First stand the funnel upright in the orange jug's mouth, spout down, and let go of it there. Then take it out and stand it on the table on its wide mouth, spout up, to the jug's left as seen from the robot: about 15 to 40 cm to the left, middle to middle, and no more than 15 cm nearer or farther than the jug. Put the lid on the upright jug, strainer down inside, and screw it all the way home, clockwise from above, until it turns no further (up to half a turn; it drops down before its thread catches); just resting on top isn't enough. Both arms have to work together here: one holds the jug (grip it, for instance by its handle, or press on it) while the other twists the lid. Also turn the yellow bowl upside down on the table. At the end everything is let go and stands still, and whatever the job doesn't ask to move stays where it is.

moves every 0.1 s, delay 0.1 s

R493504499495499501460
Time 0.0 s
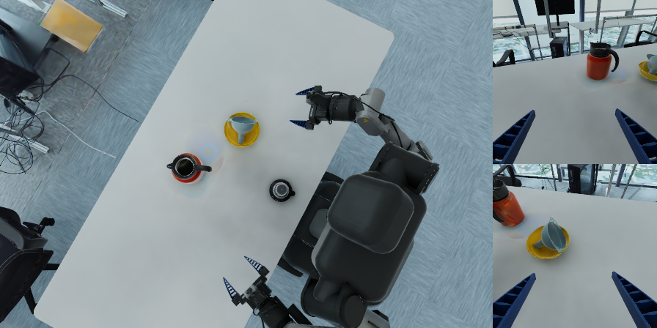C584 R540812332422560517522501598101e639797283 L485811185432527568571501570101e596776138

R486507498491498501460
R473513496483497502460
R462518494477496503468e479498539
R454521494472494503480e471496544
R452524494470493502492
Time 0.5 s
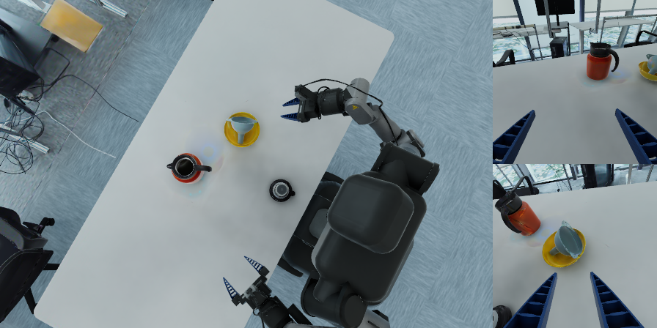C584 R527819329419559496517531594040e631797293 L485811185432527568571501570101e596776138

R452522495471495503500
R454521495473495503500
R461517495476496503500e457493524
R466514495479496503500e461490521
R478511499487497501500
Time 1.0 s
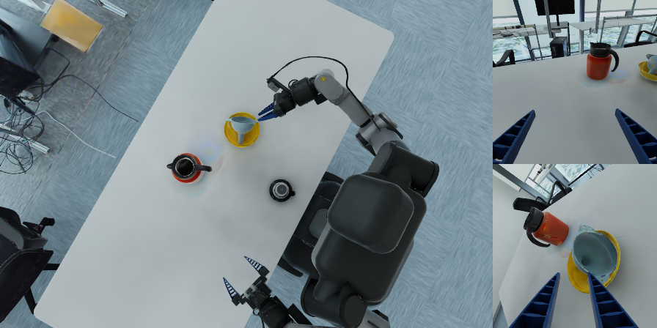C584 R506830326418544462506572569036e610797307 L485811185432527568571501570101e596776138

R484506499491499500500
R491501499496499501500
R496500498
hold
hold
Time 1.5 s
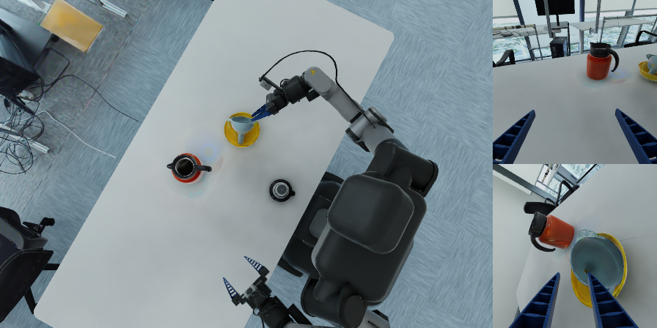C584 R501832326419539456505579561036e600794310 L485811185432527568571501570101e596776138

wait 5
R493502495501499500500
R485505491502498501500
R479508488502498501500
R477509488502498501500
R480507490
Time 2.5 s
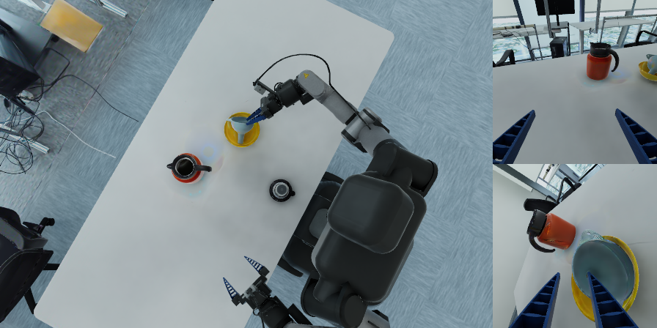C584 R495835322420539455502578563036e596794310 L485811185432527568571501570101e596776138

R485506493
R493504497e498498502
R498501499e502498503
R501501502
hold
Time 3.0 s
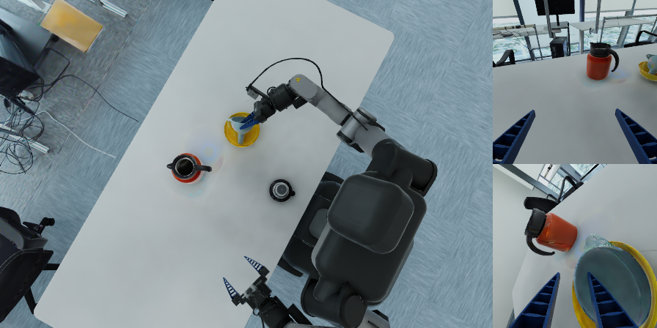C584 R489836319420538454500577563036e592794310 L485811185432527568571501570101e596776138

R500501502
R500501502
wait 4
R500500500500500500464
R500500500500500500464
R500500500500500500478
hold
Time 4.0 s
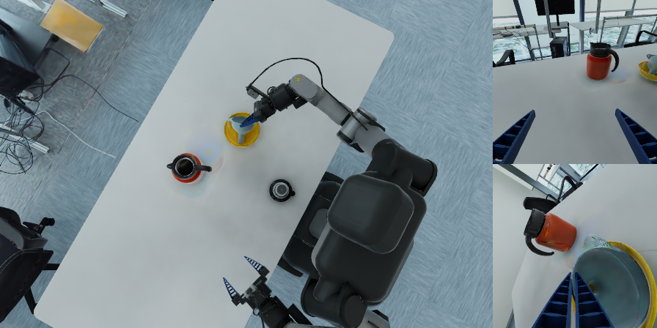C584 R489837319420538454501577563003e593794310 L485811185432527568571501570101e596776138

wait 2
R500491500
R500482500
R500466500
R501456498
R495450493505497501497
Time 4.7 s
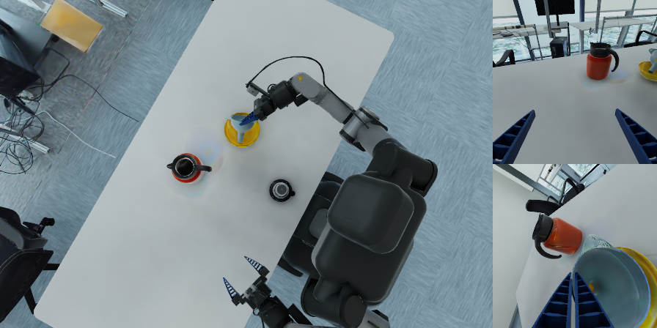C584 R489827319420538454502578563003e594793311 L485811185432527568571501570101e596776138

R490451487508495502497
R480456477512492504497
R474462470516489504497
R466468462519487504497e471482512
R462471458522485505497e464479509
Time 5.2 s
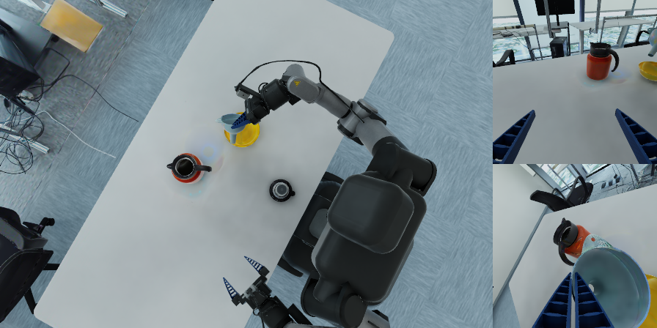C584 R480805309424545453490564577003e590788315 L485811185432527568571501570101e596776138

R461476455523484505497
R459477453523484506497
R459482452523484506497
R459485451523484505497
R459489452523484505497
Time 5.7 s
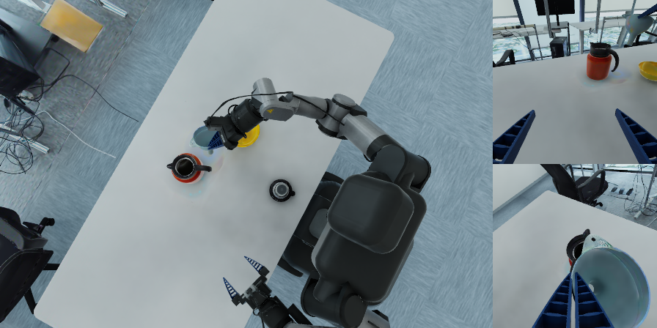C584 R460796288431558456463525590003e569777315 L485811185432527568571501570101e596776138

R460491453522484505497
R466493460519487504497
R472494466515490503497
R481496477510493502497
R488497484507495502497
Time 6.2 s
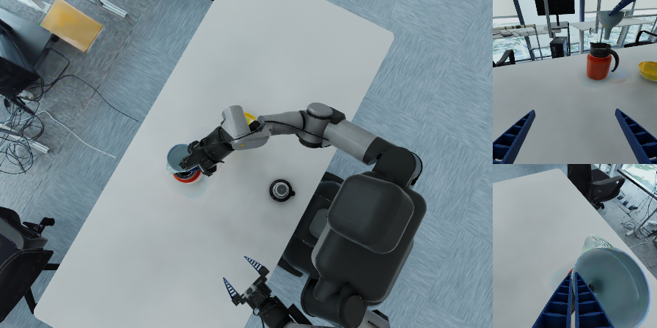C584 R443793269437567462443492582003e550764304 L485811185432527568571501570101e596776138

R494498493503498501497
R498499495
hold
R500500498
R500500498
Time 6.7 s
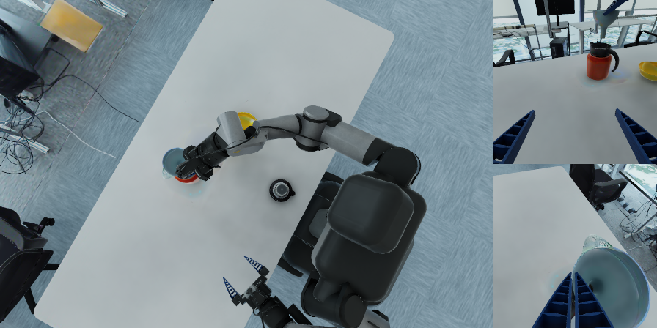C584 R441793267437568463441488580003e547762301 L485811185432527568571501570101e596776138

R500500498
hold
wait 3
R500508500501500500497
R500517500
R501533500502500501497
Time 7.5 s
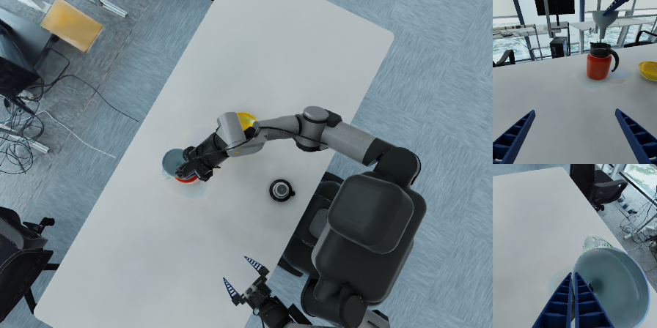C584 R440794266437568463441488580003e547763301 L485811185432527568571501570101e596776138

R500543500503500502497
R502545499503500501497
R502540499503500501497
R501531500
R502524500
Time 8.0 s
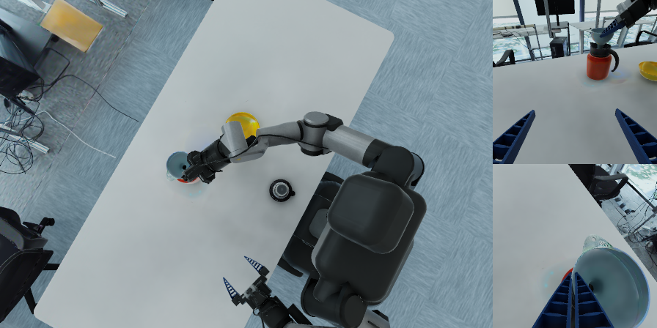C584 R440813266434567466441482579003e550771299 L485811185432527568571501570101e596776138

R501517501e502501502
R501515500e501499503
R500508503
R500502502
hold
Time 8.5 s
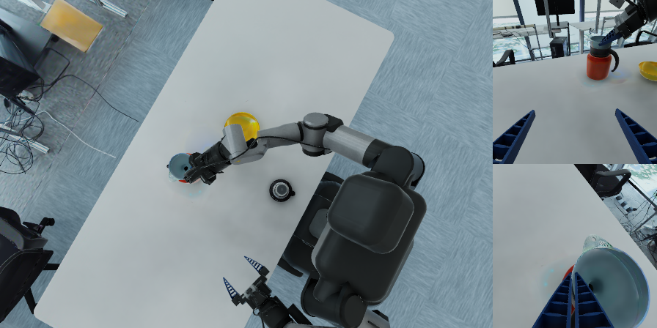C584 R440819266434567466441482579003e551773298 L485811185432527568571501570101e596776138

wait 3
R501501501500500500533
R501501501500500500533
R500500500500500500524
R500500499500500500506
hold
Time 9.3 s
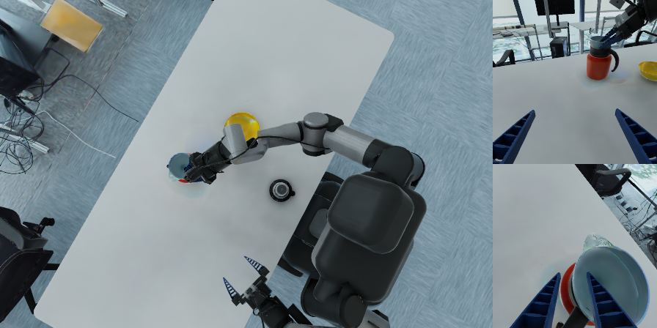C584 R440820266434568467441482579035e552773299 L485811185432527568571501570101e596776138

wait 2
R505494503
R510489505
R515484510
R518481511
R514485510
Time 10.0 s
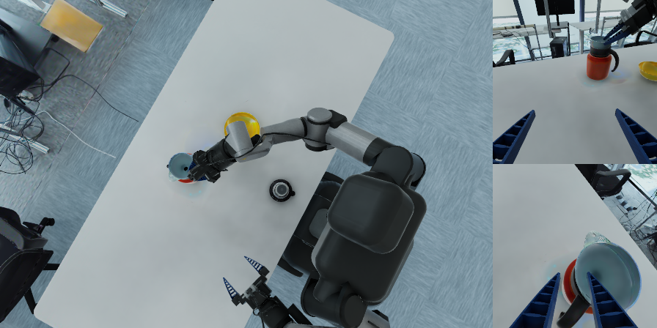C584 R445815268435568466441482579035e554773303 L485811185432527568571501570101e596776138

R509490506
R504495503
R501498502
hold
hold
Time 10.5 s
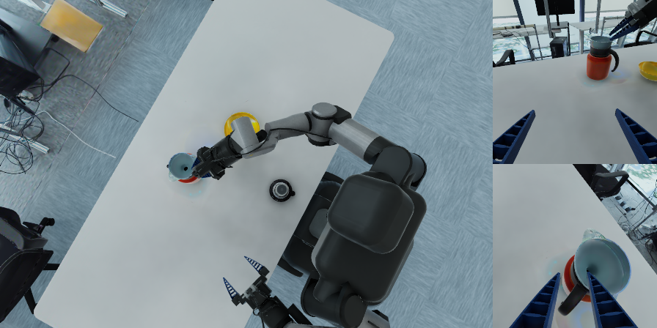C584 R449811270434568467441482579035e557774307 L485811185432527568571501570101e596776138

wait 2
R495506499499500502500
R490513496497500504500
R486519492497500502500
R484521490
R485515490
R488510491
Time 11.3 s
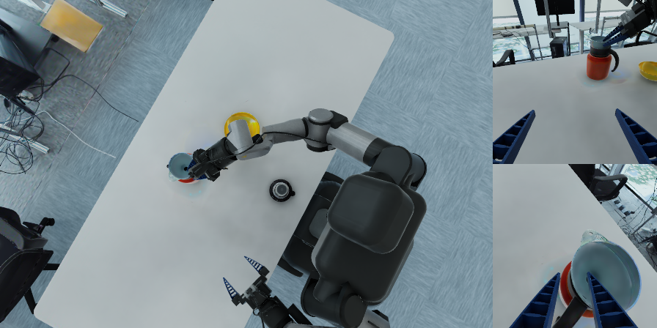C584 R443818268432565465442482579035e555775302 L485811185432527568571501570101e596776138

R493504495
R498501497
hold
hold
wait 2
R500500499499500501464 L500500500500500500460
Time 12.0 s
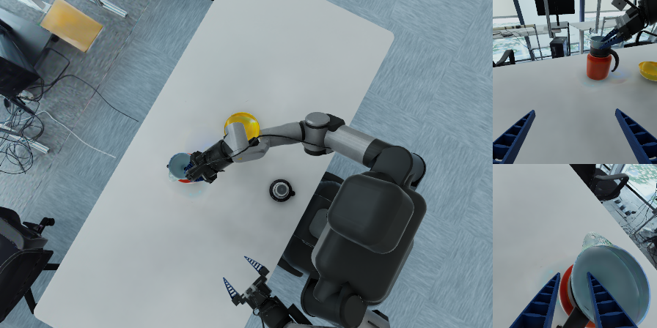C584 R440820267432565465442482579035e553775299 L485811185432527568571501570101e596776138

R500500499499500501464 L500500500500500500460
R500500500500500500478 L500500500500500500463
L500500500500500500482
L500500500500500500493
hold
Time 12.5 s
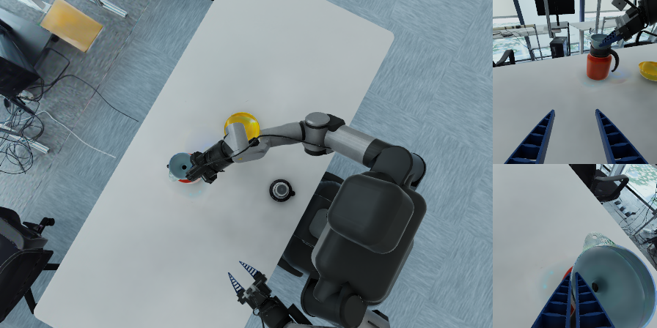C584 R440820266432564464442482579004e553775299 L485811185432527568571501570051e596776137

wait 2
R500491500
R500482500
R499464500 Le498491489
R499452501 Le497489487
R499445499498500501496 L502502500
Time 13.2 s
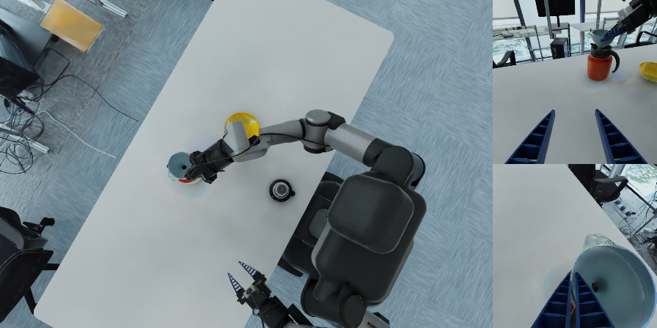C584 R441811266432565464442483580004e553773301 L485810185432527568571501571051e596775136

R501445497495500501496
R507464488484500500496 L495499506498502504500
R512482481474501499496 L490498513497504507500e486503488
R516498481469501497496 L481497525495508513500e475514487
R517498479468501498496 L476497534494511518500
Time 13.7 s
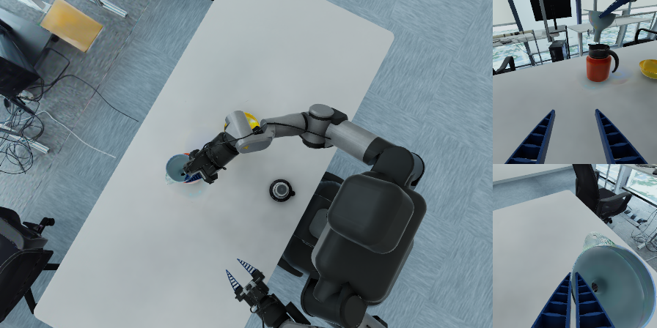C584 R444793260433553448442506581004e554771304 L482810189433525570574509567051e591777134

R517499478467502497496 L469494543493513522500
R518499477467501497496 L467493547491514524500
R517499479468501498496 L467492547491515525500
R516499480469501497496 L468494545492514524500
R513500483474501497496e517521485 L473495537494511519500
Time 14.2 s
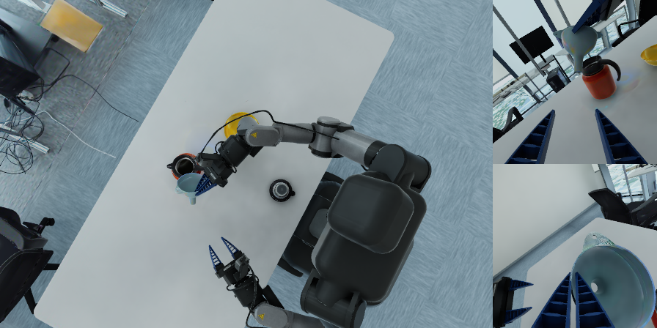C584 R453791248434519427445553564004e564787298 L467808210444512582575550544051e570793135

R511500486478501498496e515516489 L479495531495510515500e458511505
R508502490486501499496 L485497521496507511500e470505502
R505503492491500499496 L490497514497504507500
R502500496495500499496 L496499506499502503500
Re501499503
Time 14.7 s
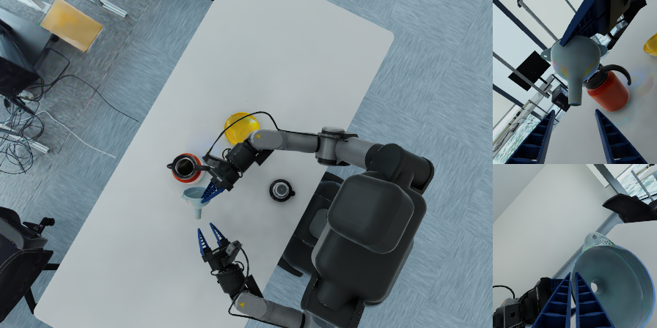C584 R457791243433499426447571547004e569794293 L458807222453507588567568530051e554799139

Re501499505
hold
hold
hold
hold
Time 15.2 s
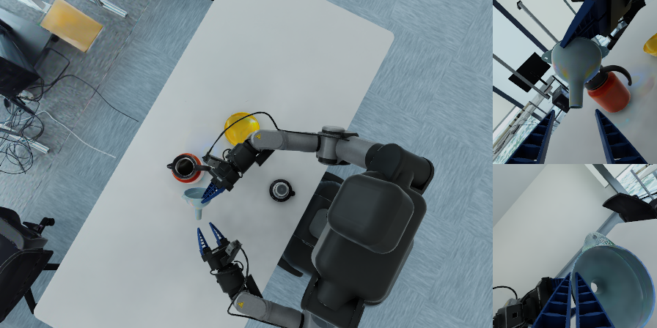C584 R457791243433498426448572546004e570794293 L458807222454507588567568530051e553799139

hold
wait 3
L496501508500502501500
L491501516500503501500
L488499524501504501500
L487500527501504502500
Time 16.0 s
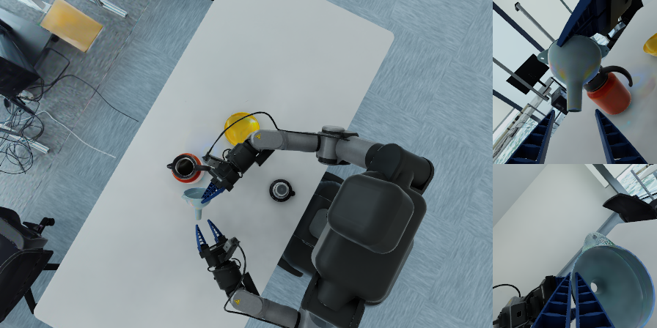C584 R457791243433498426447572546004e570794293 L456808226456506589567568528051e549799140

L489500523501503502500
L493499517
L497499509
L499499504
hold
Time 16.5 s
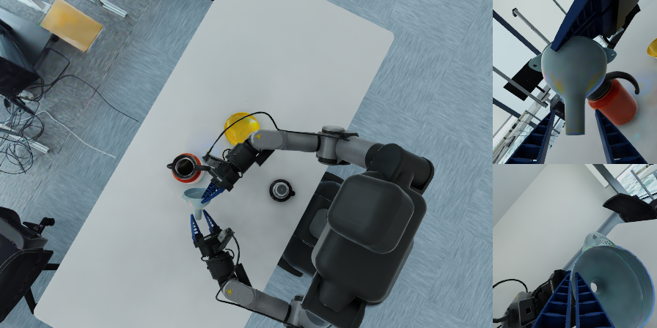C584 R457791243433498426447572546004e570794293 L452808234459505591567569527051e542801145

hold
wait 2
L500500500500500500460
L500500500500499500460
L500500500500500500471
L501499500500500500484
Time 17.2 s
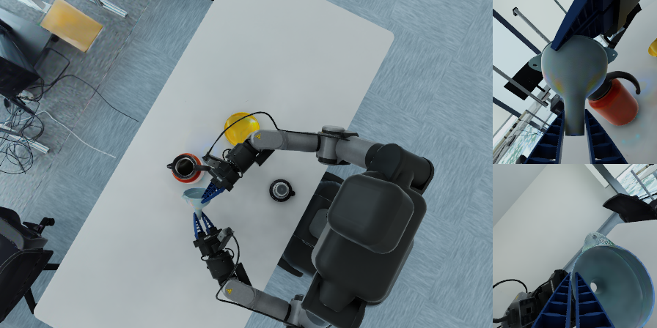C584 R457791243433498426447571546004e570794293 L452808234458505591567569527024e542801145

L501499500500500500485
L500499500500500500485
hold
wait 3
R500500500500500500540
R500500500500500500540
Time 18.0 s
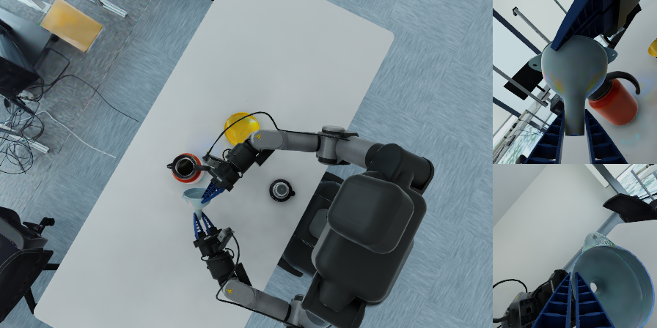C584 R457791243433498426447571546009e570794293 L452808234458505591567569527024e542801145

R500500500500500500540
R500500500500500500540
R500500500500500500528
R500500500500500500514
hold
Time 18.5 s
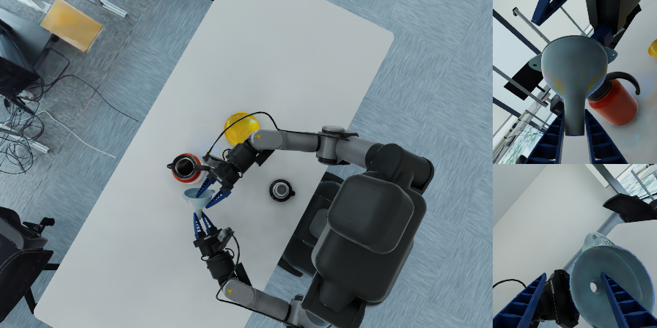C584 R457791243433498426447571546073e570794294 L452808234458505591567569527024e542801145

hold
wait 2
R507500507
R513500514
R524502529
R534502537501500501500
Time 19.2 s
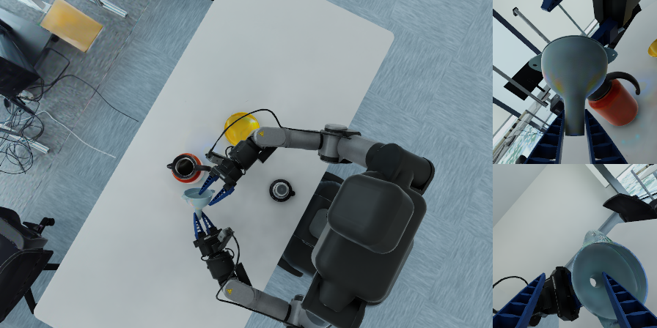C584 R461790246433498425447571546074e573794296 L452808234458505591567569527024e542801144

R544510535508496502500e534500528 L497502499495501502490
R551516528514491503500e532495529 L493505498490503504490
R555523518520486505500 L487507497483505509490
R557527511524483507500 L483510496477507511490
R557530507526483507500 L480511495473508513490
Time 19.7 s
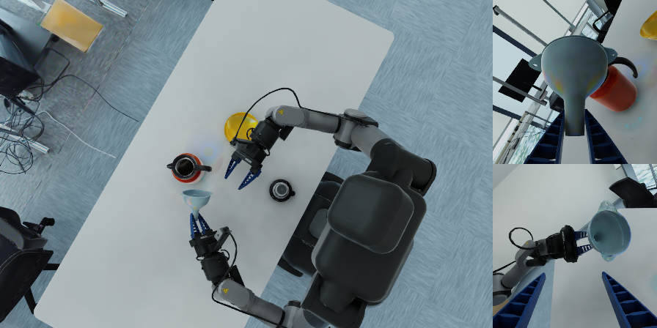C584 R486798259446512417434556551074e588793309 L448810233461519590562578510024e534797140

R557534506526483506500 L478512494470509514490
R556537506525483506500 L477513494470509514490
R554539506524483506500 L476511494470509515490
R552540505522484505500 L477512494470509514490
R550541505521485505500e528481518 L476511494470510514490
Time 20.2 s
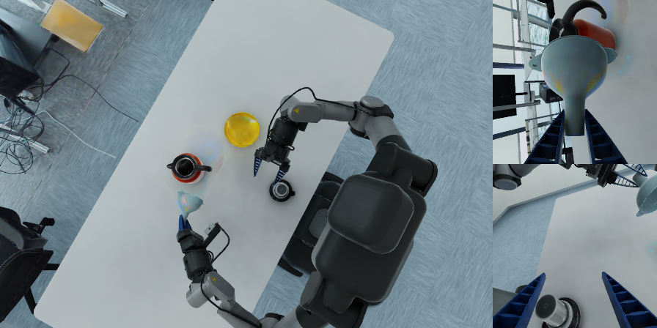C584 R514816263469546417414523545074e601788318 L436818229465556575539582458024e513783137

R543535504518487504500e524480518 L476512494470509514490
R538530504516489503500 L475511494470509515490
R525519501510492502500 L476511494470509514490
R517513500506495501500 L476511494470509514490
R508506500503498501500e504491507 L476510495470509515490
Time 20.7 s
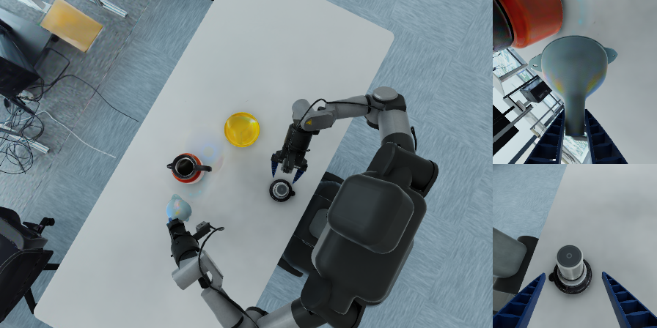C584 R532831265480566427405506532074e610782324 L423824224457579543511551415023e498773146

R503502500e501490507 L477511496470509514490
L479514496472509513490
L480516496473508512490
L489526497483505507490
L496533501493503503490
